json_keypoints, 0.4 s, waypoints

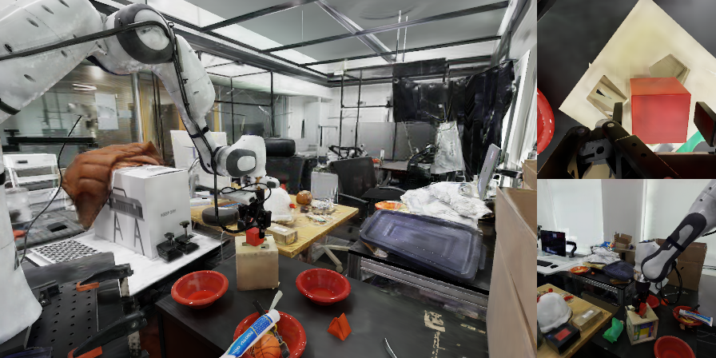R 624 176 174, 0 0 -100, -22 98 0, 67. Camera 173 -567 551, 56 81 -20, 82 -57 -1
{"arm": {"points": [623.9, 176.7, 294.1, 633.4, 134.0, 174.3, 614.4, 218.7, 174.0]}}

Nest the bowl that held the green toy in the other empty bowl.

{"arm": {"points": [614.5, 180.6, 334.6, 623.2, 135.3, 215.6, 606.1, 220.2, 213.6]}}
